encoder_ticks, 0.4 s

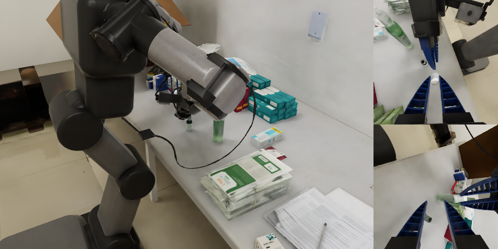R joints -40 -61 74 -121 118 -19 0, 246 12 106, 8 78 -62, 41 54 74, 43. L joints -88 69 -100 -116 -64 -39 -32, 263 66 159, -20 -50 -84, -96 26 8, 21. Camera -270 -960 708, 42 74 -53, 87 -50 0
1591,1351,2888,675,3394,1826,2043,43,1051,2829,915,734,1322,1602,1683,21

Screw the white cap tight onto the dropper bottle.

2005,1420,2673,725,3505,1973,2302,50,847,2535,840,798,1120,1511,902,0
